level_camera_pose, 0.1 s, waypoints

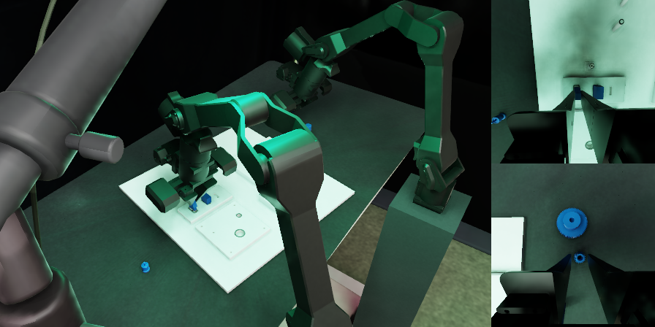R 127 610 983, -29 90 32, 74 0 67, 26. L -112 607 624, -14 98 15, 73 0 68, 7. Camera 652, 0 63 78, 100 0 0
R532653496471590532574500567026 L472652406486598515573500568007

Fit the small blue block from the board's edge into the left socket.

R532653496471590533575500566026 L472653406486598515573500569000
